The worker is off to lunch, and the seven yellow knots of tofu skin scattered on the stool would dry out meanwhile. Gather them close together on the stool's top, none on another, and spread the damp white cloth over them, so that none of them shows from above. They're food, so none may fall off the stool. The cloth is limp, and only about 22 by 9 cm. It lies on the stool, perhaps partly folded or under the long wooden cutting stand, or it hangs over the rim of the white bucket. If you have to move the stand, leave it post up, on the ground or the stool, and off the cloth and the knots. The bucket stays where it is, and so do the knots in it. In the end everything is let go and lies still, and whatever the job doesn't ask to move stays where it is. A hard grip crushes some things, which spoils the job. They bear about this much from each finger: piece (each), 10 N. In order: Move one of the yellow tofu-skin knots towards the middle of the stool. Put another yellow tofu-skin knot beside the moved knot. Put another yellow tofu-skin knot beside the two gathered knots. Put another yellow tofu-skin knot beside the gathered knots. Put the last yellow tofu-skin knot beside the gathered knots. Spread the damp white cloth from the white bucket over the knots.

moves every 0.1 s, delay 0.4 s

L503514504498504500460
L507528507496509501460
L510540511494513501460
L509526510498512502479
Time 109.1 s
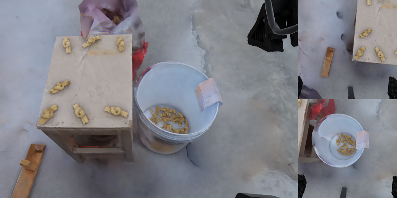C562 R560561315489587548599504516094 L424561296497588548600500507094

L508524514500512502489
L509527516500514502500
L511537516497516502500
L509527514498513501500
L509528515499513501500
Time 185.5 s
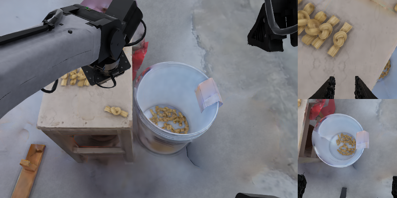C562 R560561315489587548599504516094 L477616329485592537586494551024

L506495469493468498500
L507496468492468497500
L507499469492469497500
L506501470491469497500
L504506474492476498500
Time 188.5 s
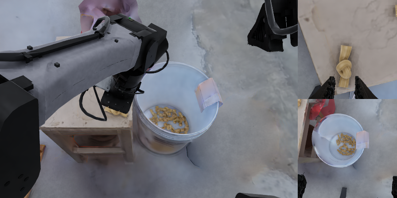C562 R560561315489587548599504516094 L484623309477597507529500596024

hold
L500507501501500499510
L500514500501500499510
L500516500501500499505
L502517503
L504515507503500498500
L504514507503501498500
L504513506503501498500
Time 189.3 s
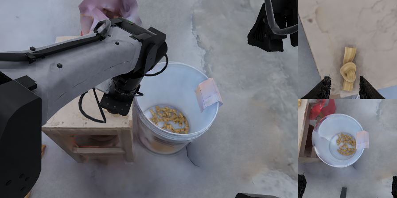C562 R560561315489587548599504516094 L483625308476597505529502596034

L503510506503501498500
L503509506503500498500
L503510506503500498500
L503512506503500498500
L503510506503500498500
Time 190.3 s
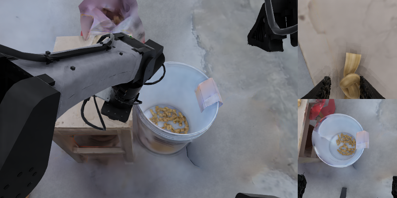C562 R560561315489587548599504516094 L483633307475597505529503596034

L502502504
L501501503
L501499503
L500499502
hold
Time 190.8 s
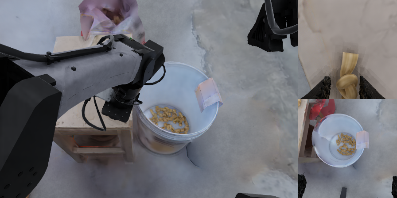C562 R560561315489587548599504516094 L484634308477597506529501596034

hold
hold
L499499500500500500495
L500499500500501500495
L500499499500501500495
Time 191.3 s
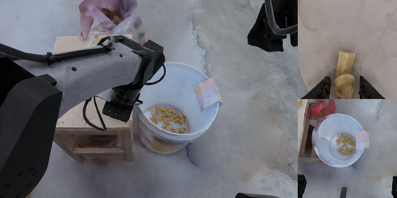C562 R560561315489587548599504516094 L484634308477597507529500596034

L500499500500501500495
L499499500500500500495
L499499499500500500495
L500499499499501500495
L500499499499501500495
L500499499500500500495
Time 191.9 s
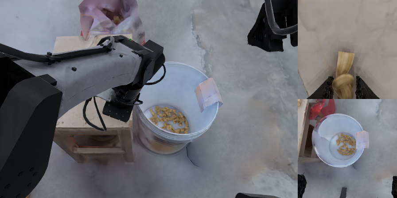C562 R560561315489587548599504516094 L484634309477597508529499596026

L500499499500500500495
hold
hold
hold
hold
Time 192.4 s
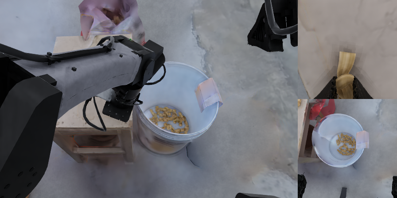C562 R560561315489587548599504516094 L484634309477597508530499595016

L500488499
L500478499
L500460500
L501442502
L502448505
L500463501
L497482497
L498491497
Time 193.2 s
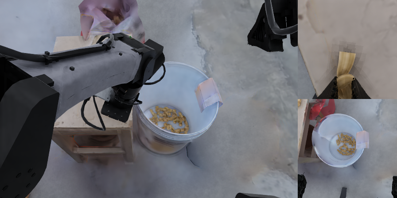C562 R560561315489587548599504516094 L484629308477597506530501595015

L500491501
L501492502
L502492503
L502494503
L501496502
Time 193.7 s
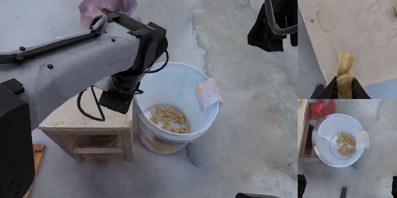C562 R560561315489587548599504516094 L484622308477597507530500596015

L500498501
hold
hold
hold
L499498508500508500500
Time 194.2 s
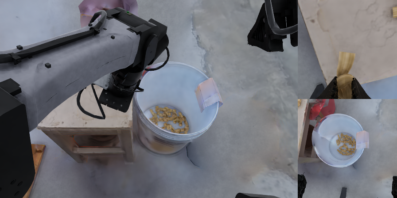C562 R560561315489587548599504516094 L484620308477597507530500596015

L497497515500516500500
L496496521500524500500
L493498525501528500500
L493499528501530500500
L495499531503531500500
L497498532504531499500
L498498533504532499500
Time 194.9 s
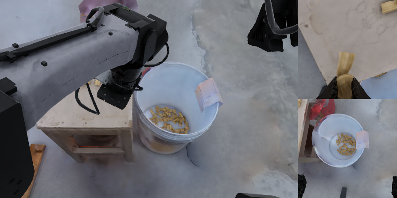C562 R560561315489587548599504516094 L483618311479597509546502589015

L498498536504532499500
L498498540504532498500
L498501541504532498500
L498506541503532498500
L499512538502532499500
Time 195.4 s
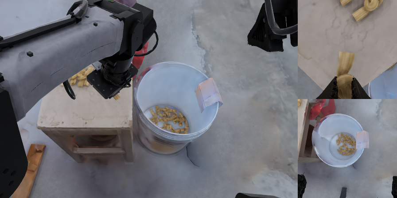C562 R560561315489587548599504516094 L480618319482598513571503570015

L500516537501533499500
L501520535501533499500
L502521534502533499500
L502527532502528498500
L503532531503523498500
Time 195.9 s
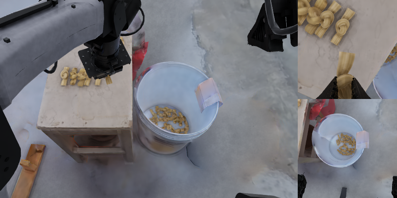C562 R560561315489587548599504516094 L477614330490597520591501541015

L505537527503515498500
L505537522503509498500
L505537516503505498500
L503536512502503498500
L502535509
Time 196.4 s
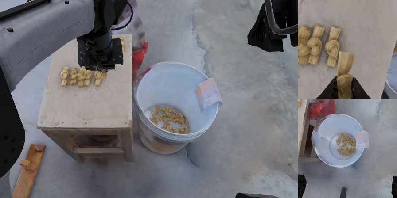C562 R560561315489587548599504516094 L475620338497598521600501508015

L500532509
L499531509
L497532508
L496532507
L495533507
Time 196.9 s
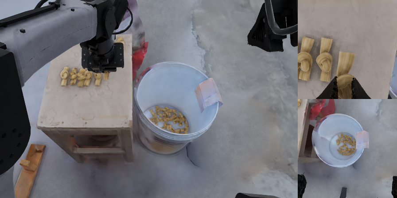C562 R560561315489587548599504516094 L476624340498597523600501505015

L497530506
L499527507
L500525506
L500524506
L500524505
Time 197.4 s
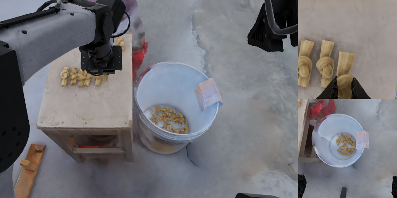C562 R560561315489587548599504516094 L475627340499597523600500505015

L500525505
L500521505
L501512505
L502502506
L501498505
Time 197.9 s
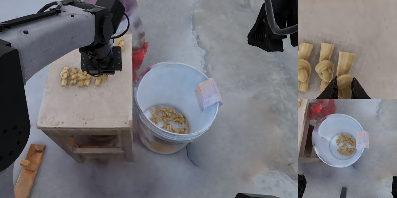C562 R560561315489587548599504516094 L475631341499597523600500504015

L501497505
L501497505
L500498501
L500499499
L500499498
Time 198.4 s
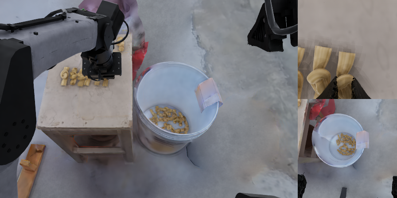C562 R560561315489587548599504516094 L475634342500597523600499504015

L499499498
L499499498
L499499498
L500499498
L500499498
L499499498
L499499498
L500499498499500501509
L500499498499500501510
L500499499500500501506
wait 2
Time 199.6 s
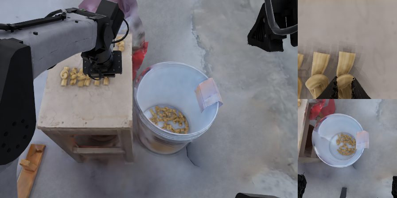C562 R560561315489587548599504516094 L475634342500597524600499504017

hold
L501487500
L501475500
L501454502
L502433506
L506435519507499499500
L508445527510499500500
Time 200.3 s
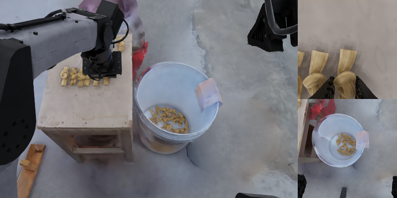C562 R560561315489587548599504516094 L474634341499598521600500504024

L508461529510498500500
L508481533509497502500
L510499538509496503500
L511510542509496504500
L509510534507496504500
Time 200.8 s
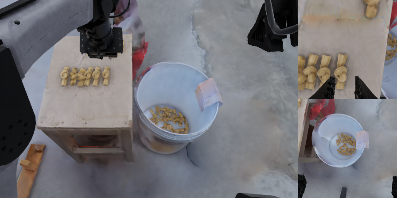C562 R560561315489587548599504516094 L476615348501596529600498504024

L510506538511496503500
L510503540513495502500
L511504542514495502500
L511505541514495502500
L508509531511496501500
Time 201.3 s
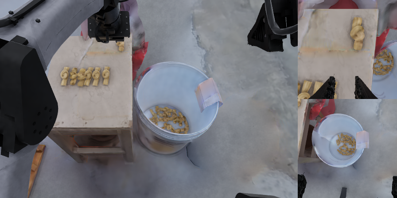C562 R560561315489587548599504516094 L480613361498592538600500506024

L506511522509497500500
L504511518508497500500
L504514515507497500500
L503514513505497500500
L503513513505498500500
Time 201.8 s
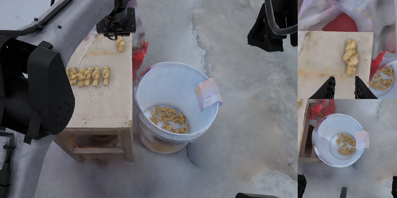C562 R560561315489587548599504516094 L482616370496589545600501508024

L503513513505498500500
L503517512505498500500
L503518510504498501500
L502515510503498501500
L503509511504498500500
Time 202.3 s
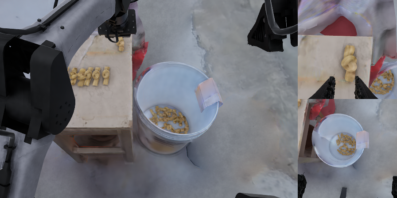C562 R560561315489587548599504516094 L482618371496588547600500508024

L503507511504498500500
L503505511505498500500
L503505511505498500500
L503505509504498500500
L502504506503498500500
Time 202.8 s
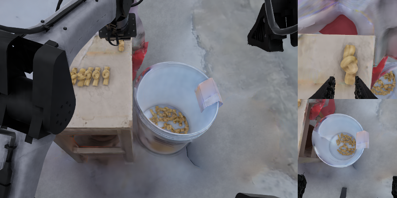C562 R560561315489587548599504516094 L482622371495588547600501508024

L502503503
hold
hold
L499501498
L499501497
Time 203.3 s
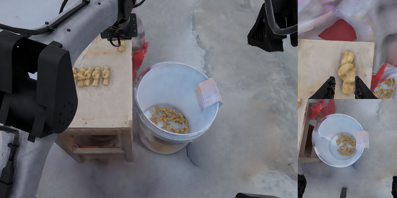C562 R560561315489587548599504516094 L483623374495586550599500510024

L499501497
L499499499
L500497499
L500496500
L500496500
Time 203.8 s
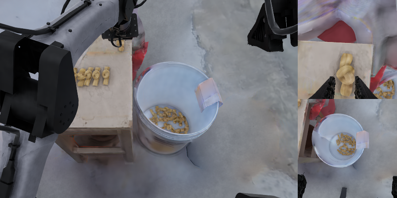C562 R560561315489587548599504516094 L483624374494586550599501511024

L500505500500502500510
L500511500500502500510
L500513501500503500506
L501510503501503500500
L502507505502503499500
L501509504501504499500
